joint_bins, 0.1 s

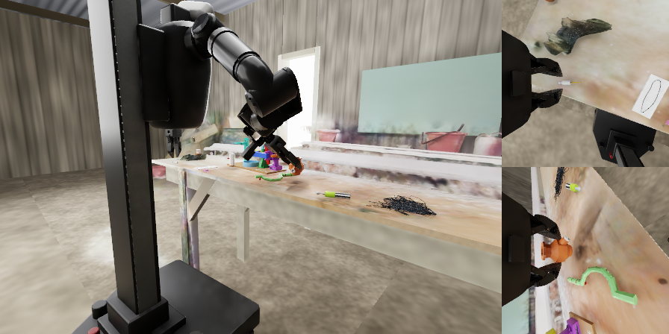R joints 20 -53 22 -134 104 -3 80, 349 -330 70, 59 -39 -70, 55 83 0, 58. L joints 114 89 86 -114 9 36 -54, 313 481 46, 0 0 -100, -97 -22 0, 32. Camera -577 -840 258, 76 62 -18, 63 -77 0

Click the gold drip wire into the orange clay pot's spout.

128 128 128 128 128 128 128 122 129 131 127 130 130 130 132 86
